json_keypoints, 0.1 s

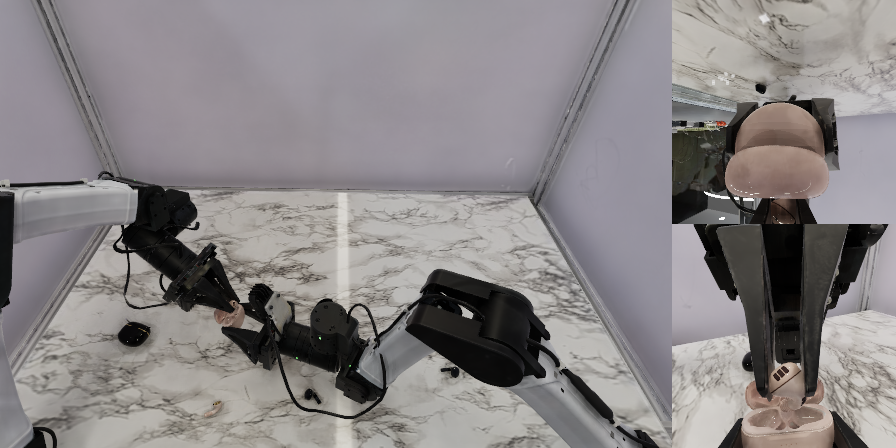R 258 158 87, 33 94 4, 94 -33 -1, 49. L 262 164 131, -32 -77 -56, 92 -39 1, 16. Camera -158 -6 673, 75 -1 -66, 0 -100 2
{"right": {"points": [218.2, 44.6, 82.6, 225.2, 169.1, 87.2, 290.4, 146.3, 86.5]}, "left": {"points": [299.7, 256.5, 198.0, 278.1, 157.3, 131.5, 245.0, 171.3, 131.0]}}

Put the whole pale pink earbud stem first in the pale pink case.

{"right": {"points": [218.2, 44.5, 82.7, 230.5, 167.3, 87.0, 285.1, 148.2, 86.6]}, "left": {"points": [300.4, 259.2, 198.0, 278.2, 160.5, 131.3, 246.5, 173.9, 130.9]}}
